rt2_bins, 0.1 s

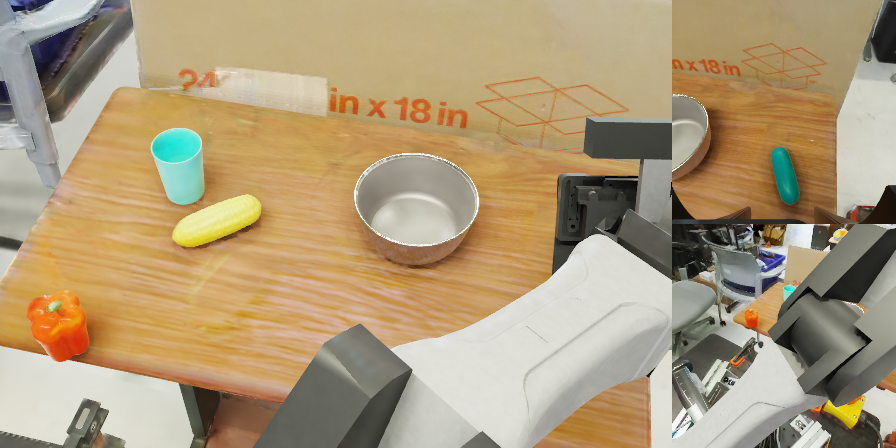R 554 -247 68, 80 18 -58, 23 -97 2, 55. Camera 80 -147 639, 62 17 -77, 27 -96 0

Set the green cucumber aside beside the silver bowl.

0 130 127 126 129 127 129 65
